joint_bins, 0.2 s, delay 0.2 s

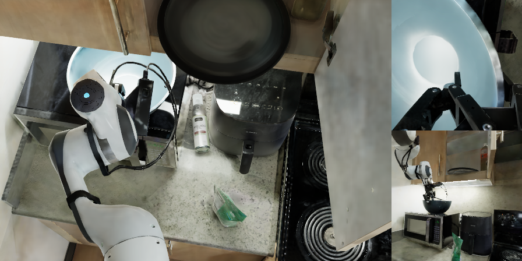R joints 16 13 6 -92 -10 122 -62, 670 227 382, 32 -1 -95, -95 3 -32, 52. Camera 162 -20 1532, 38 3 -92, 9 -100 0

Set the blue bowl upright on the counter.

129 127 129 126 127 128 130 153
